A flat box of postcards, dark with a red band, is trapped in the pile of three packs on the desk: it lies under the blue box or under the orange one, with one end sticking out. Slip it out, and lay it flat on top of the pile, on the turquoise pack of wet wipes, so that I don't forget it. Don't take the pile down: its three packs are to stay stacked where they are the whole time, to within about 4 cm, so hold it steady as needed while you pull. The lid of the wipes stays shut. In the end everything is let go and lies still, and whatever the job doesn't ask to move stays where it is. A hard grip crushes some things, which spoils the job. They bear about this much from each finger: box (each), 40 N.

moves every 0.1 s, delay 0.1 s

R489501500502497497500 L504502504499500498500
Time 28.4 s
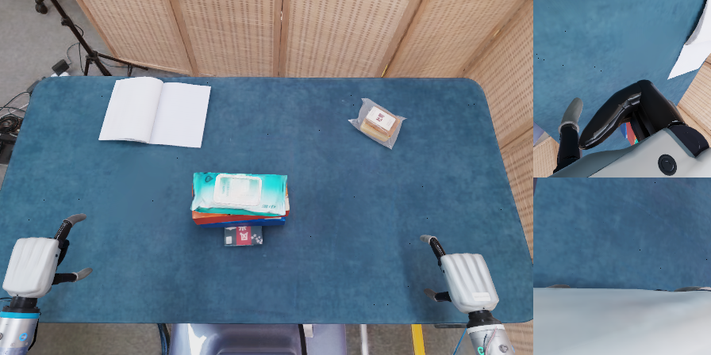C568 R589684273454584529490462592103e612600203 L403676283545577545497450587105e376607204

R479501499503493494500 L508504507497501497500
R461502498505488492500 L514507513495501495500
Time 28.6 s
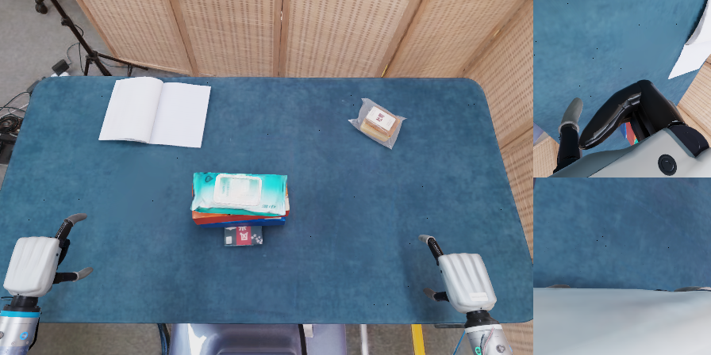C568 R587685273457585529486461591103e612601204 L404677284546577545497451587105e376607205

R452503499507486489500 L518508516494502493500
R442504499508483489500 L521510519493502492500
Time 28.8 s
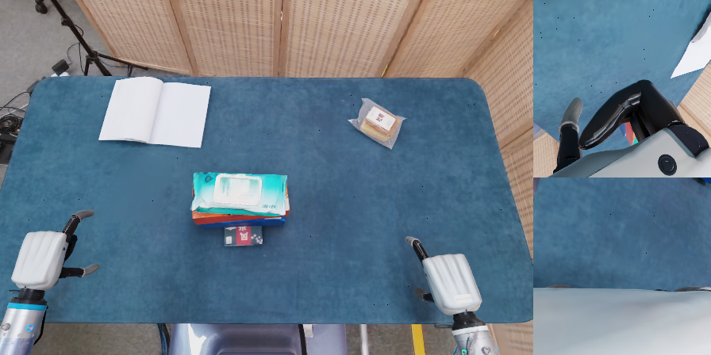C568 R579685273461588529474460588103e611604204 L407678287550576541496455589105e377607207

R440504498509482488500 L522511520492502492500
R438504498509481487500 L524512520492502491500
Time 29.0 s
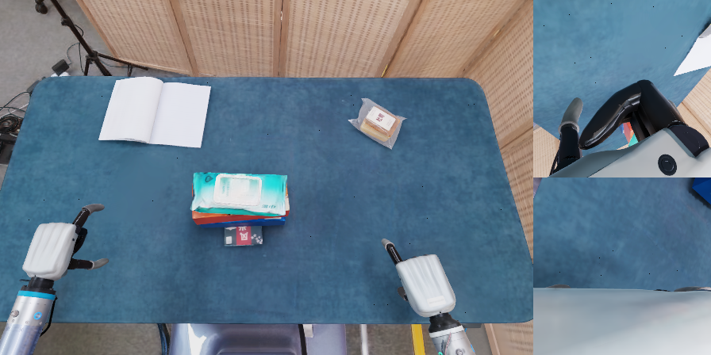C568 R568686272466589530460458581103e610610206 L410680290554576537494460591105e377607211

R439505498509482486500 L525512519492502491500
R439506499508482486500 L524512519492502491500
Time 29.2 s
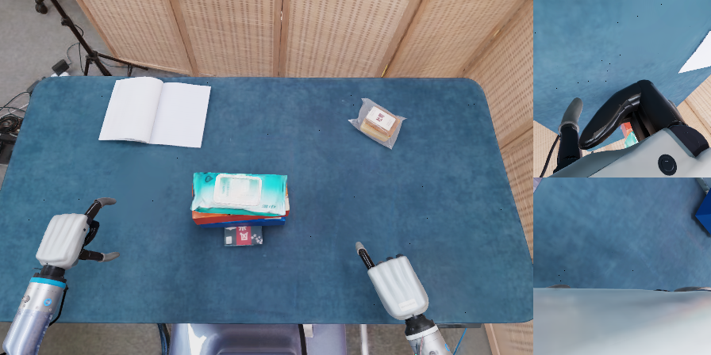C568 R557687272473591532445458572103e608615208 L415683294560574532493465594105e378607215

R437506498508481487500 L524512519493502492500
R438507499508481487500 L524513518493502492500
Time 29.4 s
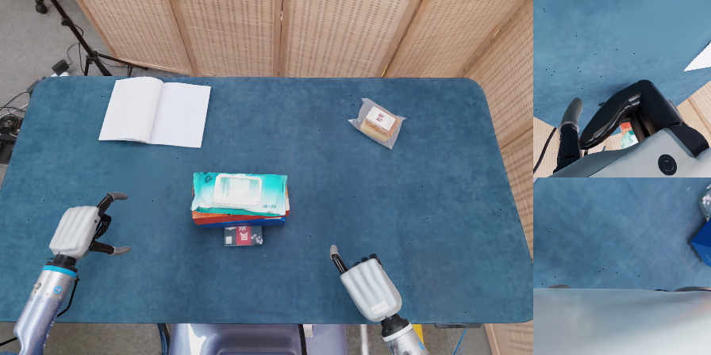C568 R545688272478591535432460562103e605619211 L420685298565571527492471595105e380607219

R439509499508481486500 L525513517492502491500
R440510501508481486500 L524513517492502492500
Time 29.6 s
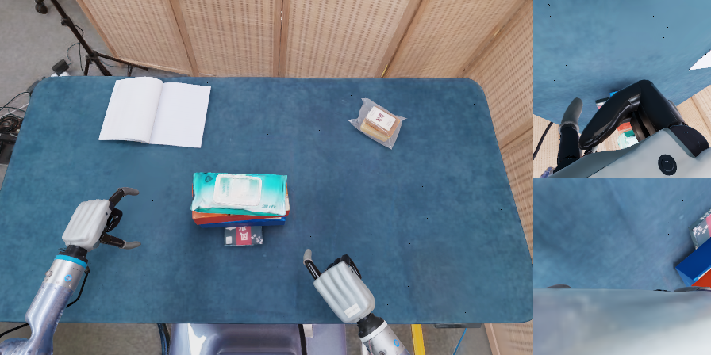C568 R533690272483591538420465549103e602623215 L425688301569568522492477597105e382608222

R440510502508481486500 L525514516492502492500
R441512503508482486500 L526515514492503492500
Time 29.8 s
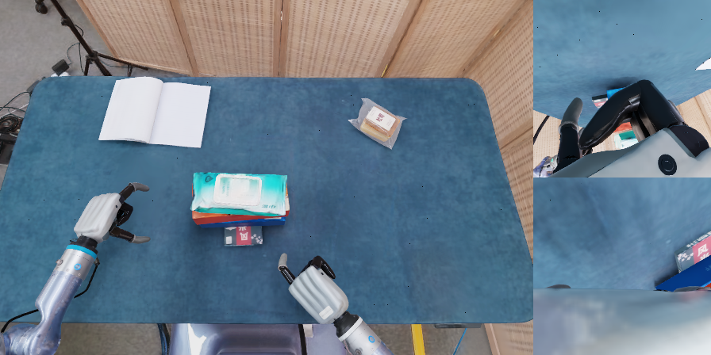C568 R521692272488590542411471536103e598626220 L429690305574565518492483598105e384609226

R441514503508482486500 L527515513492503492500
R446516505508483487500 L525514511493502492500
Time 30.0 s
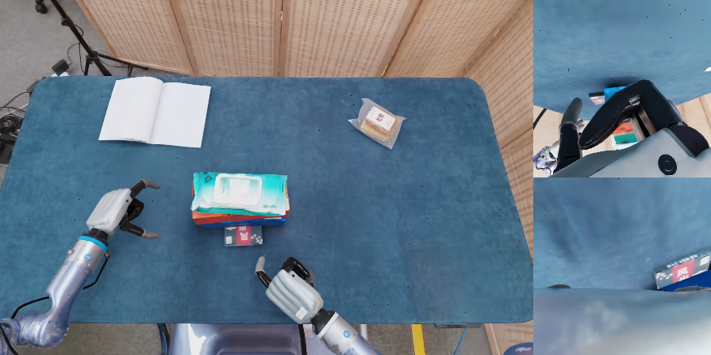C568 R510694273492588546405479522103e593629226 L434693307578561513492489599105e386611229

R451518506507484487500 L524513509494502493500
R462517507506487489500 L520512506495502495500
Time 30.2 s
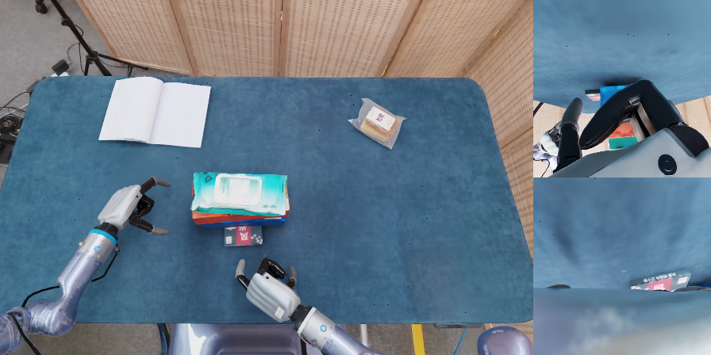C568 R500698274494586551401488510103e587631231 L439696309581557509493494600105e389613232

R470516506505489492500 L517509504496502495500
R482512506504493495500 L512507502497501497500
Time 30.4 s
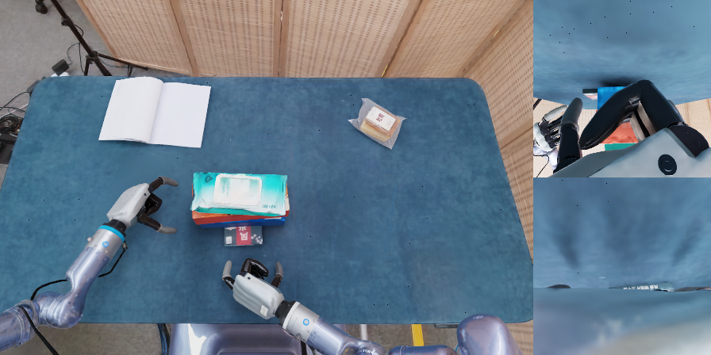C568 R493701276496584554400495501103e581632235 L443698311584554507494498600105e391614234

R488508504502495497500 L508505500498501499500
R493504502501498498500 L504502500
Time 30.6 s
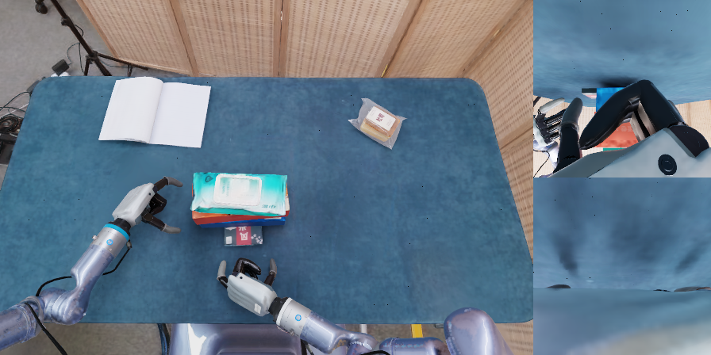C568 R490704277496583555400498496103e578633237 L445700311585553505494500600105e392615235

R496501501
hold
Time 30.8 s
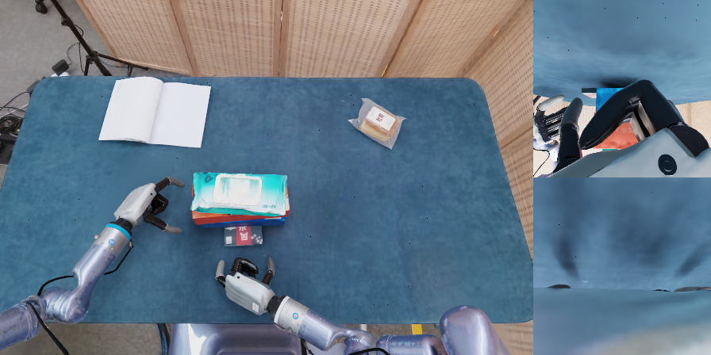C568 R489705277497583556400500495103e577633237 L445700311585553505494500600105e392616235

hold
hold
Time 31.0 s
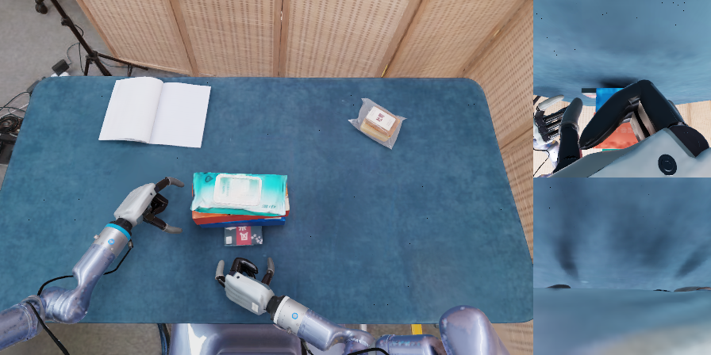C568 R489705277497583556400500495103e577633237 L445700311585553505495500600105e392616235

R497504508 L510501502
R495509516 L518501504
R496508522 L524501503
